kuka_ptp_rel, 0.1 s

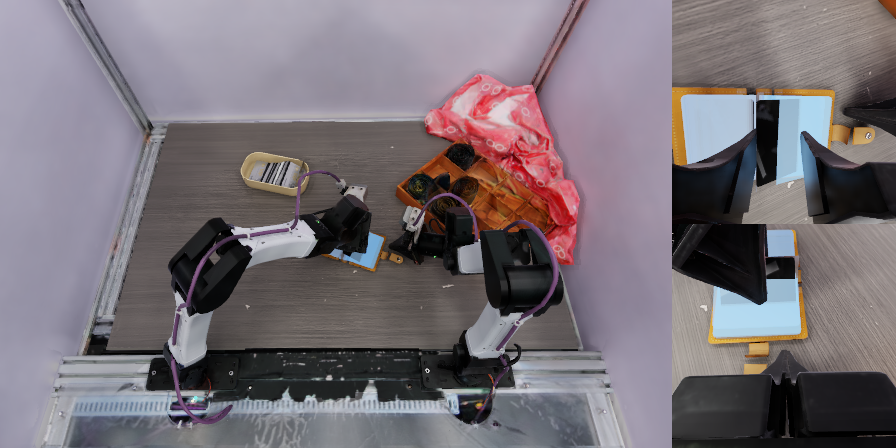R joints 2 99 28 29 -57 -39, 308 -163 18, 36 86 -37, 92 -38 2, 0. L joints -51 117 75 -9 -10 -32, 321 -70 27, 53 -38 -76, -33 -92 22, 43. Camera -158 -29 966, 49 1 -87, -1 -100 -2

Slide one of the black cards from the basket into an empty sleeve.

R: PTP_REL {A1 0.00, A2 -0.34, A3 0.09, A4 -0.41, A5 0.00, A6 0.00}
L: PTP_REL {A1 0.02, A2 -0.15, A3 -0.13, A4 -0.01, A5 0.02, A6 -0.04}
L: GRIP(44.3)
